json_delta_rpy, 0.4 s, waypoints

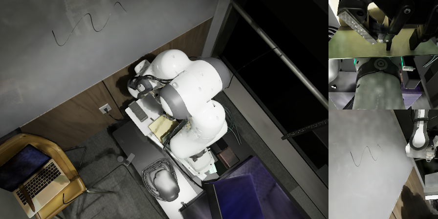R 133 -26 179, -89 -12 -44, 13 -99 0, 40. Camera -71 216 1308, 25 -17 -95, -56 -83 0

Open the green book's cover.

{"arm": {"position": {"x": -27.3, "y": -3.8, "z": -1.4}, "rotation": {"roll": 0.6, "pitch": -2.0, "yaw": 0.1}}}
